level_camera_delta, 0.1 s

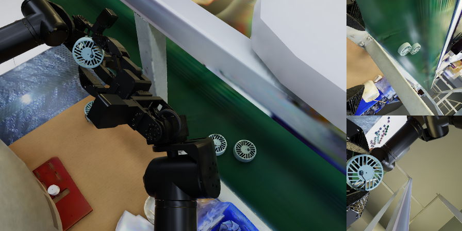R -186 401 397, -69 -3 72, 53 -69 48, 65. L -122 610 456, 72 32 -61, -27 -69 -67, 92. Camera 708, 0 86 51, 100 0 0

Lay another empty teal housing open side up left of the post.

R500500500500500500460 L497429462444494481501
